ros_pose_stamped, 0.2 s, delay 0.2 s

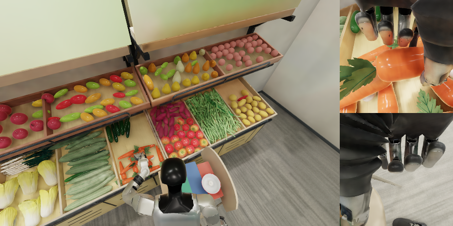R -48 -278 147, 27 54 -80, -2 83 56, 72, tips -17 -65 142, -16 -158 135, 5 -90 98, 16 -92 90, 31 -99 81. L 311 244 354, -18 8 -98, 88 45 -12, 43, tips -17 80 138, -18 137 134, -3 95 93, 11 100 86, 25 101 78. Camera -73 7 1411, 63 1 -78, -3 -100 -3
right_pose: {position: {x: -0.0484, y: -0.2780, z: 0.1474}, orientation: {x: 0.031, y: 0.947, z: 0.290, w: 0.132}}
right_gripper: {position: 0.0720}
right_thumb: {thumb_x: -0.0167, thumb_y: -0.0650, thumb_z: 0.1421}
right_index: {index_x: -0.0163, index_y: -0.1580, index_z: 0.1353}
right_middle: {middle_x: 0.0046, middle_y: -0.0903, middle_z: 0.0985}
right_ring: {ring_x: 0.0163, ring_y: -0.0921, ring_z: 0.0901}
right_little: {little_x: 0.0313, little_y: -0.0985, little_z: 0.0806}
left_pose: {position: {x: 0.3109, y: 0.2435, z: 0.3541}, orientation: {x: -0.523, y: -0.847, z: 0.012, w: 0.098}}
left_gripper: {position: 0.0428}
left_thumb: {thumb_x: -0.0173, thumb_y: 0.0802, thumb_z: 0.1380}
left_index: {index_x: -0.0177, index_y: 0.1367, index_z: 0.1342}
left_middle: {middle_x: -0.0030, middle_y: 0.0953, middle_z: 0.0930}
left_ring: {ring_x: 0.0110, ring_y: 0.0996, ring_z: 0.0864}
left_little: {little_x: 0.0254, little_y: 0.1009, little_z: 0.0779}

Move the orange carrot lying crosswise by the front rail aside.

right_pose: {position: {x: -0.0483, y: -0.2782, z: 0.1475}, orientation: {x: 0.031, y: 0.947, z: 0.290, w: 0.132}}
left_pose: {position: {x: 0.2653, y: 0.2660, z: 0.3028}, orientation: {x: -0.487, y: -0.864, z: 0.046, w: 0.118}}
left_gripper: {position: 0.0000}
left_thumb: {thumb_x: -0.0176, thumb_y: 0.0798, thumb_z: 0.1381}
